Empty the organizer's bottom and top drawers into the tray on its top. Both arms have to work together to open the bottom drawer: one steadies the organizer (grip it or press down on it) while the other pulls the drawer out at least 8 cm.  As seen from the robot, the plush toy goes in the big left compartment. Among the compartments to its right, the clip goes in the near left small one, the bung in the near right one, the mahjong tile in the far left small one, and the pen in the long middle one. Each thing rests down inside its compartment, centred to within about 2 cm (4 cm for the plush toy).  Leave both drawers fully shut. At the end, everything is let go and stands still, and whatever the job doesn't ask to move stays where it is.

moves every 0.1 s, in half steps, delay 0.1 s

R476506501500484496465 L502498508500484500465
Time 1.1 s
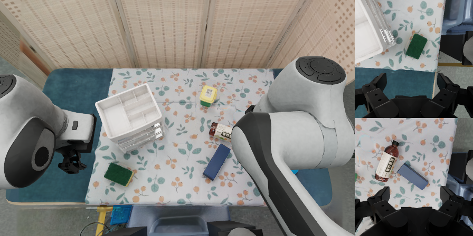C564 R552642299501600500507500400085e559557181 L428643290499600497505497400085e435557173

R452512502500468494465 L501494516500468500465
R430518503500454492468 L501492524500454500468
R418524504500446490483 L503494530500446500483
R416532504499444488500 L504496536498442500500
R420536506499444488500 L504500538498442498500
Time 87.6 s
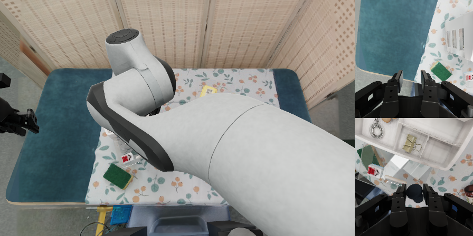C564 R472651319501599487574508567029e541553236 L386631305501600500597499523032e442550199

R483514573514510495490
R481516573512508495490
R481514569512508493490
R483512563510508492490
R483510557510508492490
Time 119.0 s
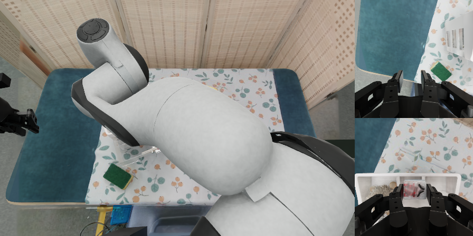C564 R448650352492597521592500539038e527562249 L386631305501600500597499523032e442550199

R502498496
R502498496
R502498496
R502498496
R502496496
R502496496
R504496496
R504496496
R504496496
R502498496
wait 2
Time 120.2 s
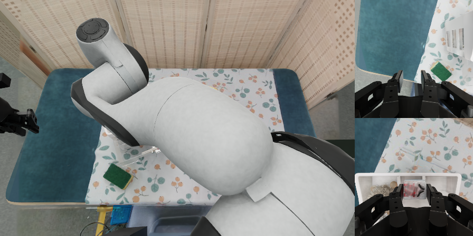C564 R448650351492597521592500539038e527562249 L386631305501600500597499523032e442550199

hold
R502502498
R496506496500504500490
R488510493500510500490
R488518493500510500490
R490524494500508500490
R494526498
R496528502
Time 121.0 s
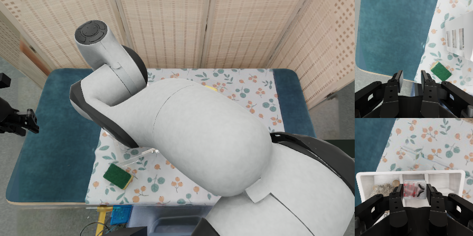C564 R447651350492598520593501536038e527562249 L386631305501600500597499523032e442550199

R494528508
R492526510
R489526512
R489524514
R489520514
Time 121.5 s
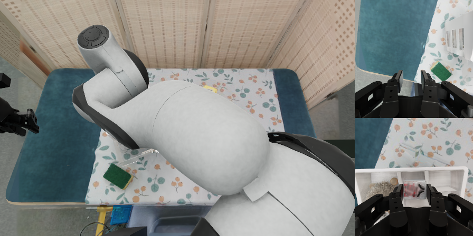C564 R448654349492598519593500536038e526562249 L386631305501600500597499523032e442550199

R489516514
R489514514
R489512514
R491512512
R494514510
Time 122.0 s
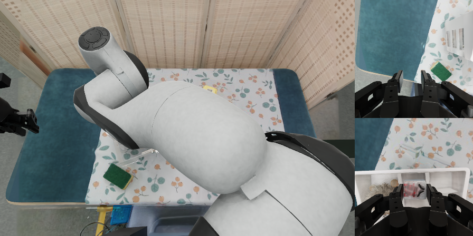C564 R447655349492598519594501535038e526562249 L386631305501600500597499523032e442550199

R496514508
R498514506
R498512504
R498512504
R498504506502494496490
R496498508502488496490
R496498510502488496490
R495498512502488496490
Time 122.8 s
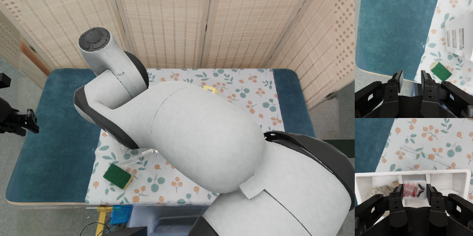C564 R447655350491597520593501536038e526563250 L386631305501600500597499523032e442550199

R495502512500490498490
R495506512500492498490
R498506510500494498490
R498500510500494498490
R498498508500494498490
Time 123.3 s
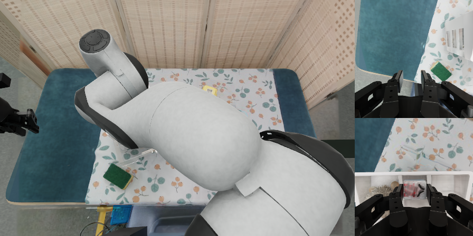C564 R446656350491598520593501538038e525563250 L386631305501600500597499523032e442550199

R498498508500494498490
R498498508500494498490
R498498508500494498490
R498498508500494498490
R500498508
R500498508
R502498506
R504498502
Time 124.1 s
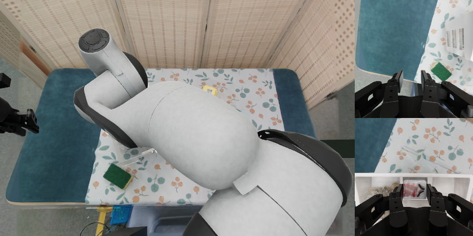C564 R446656351491597521592500540038e525564251 L386631305501600500597499523032e442550199

R504498502
R504498502
R504498502
R504498502
R504498502
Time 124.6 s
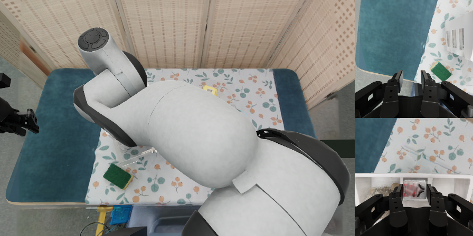C564 R446656351491598520592500540038e525564251 L386631305501600500597499523032e442550199

R504496502
R504496500
R502496498500500500516
R500496496500500500516
R496494494502500500516
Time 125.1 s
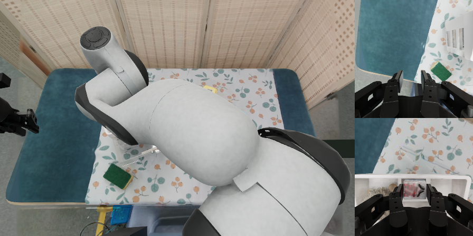C564 R447656352492598520592500539041e525564251 L386631305501600500597499523032e442550199

R494492492502500500510
R494492492
R496494494
R500494494
R502494496
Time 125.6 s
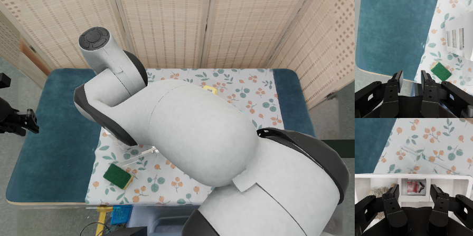C564 R446656352491598520592500540054e525564251 L386631305501600500597499523032e442550199

R504496498
R506496498
R506498498
R517476477498502500500
R528452453494502498500
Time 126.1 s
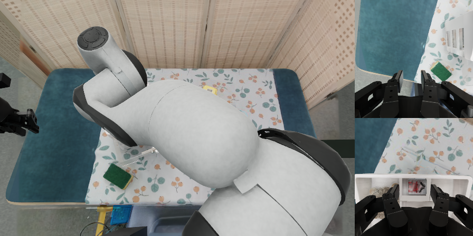C564 R446655352491597521592500540054e525563250 L386631305501600500597499523032e442550199

R541456426492502498531
R550468404490504496531
R555486392488504495529
R544502412490502496516
R544510412490502498500
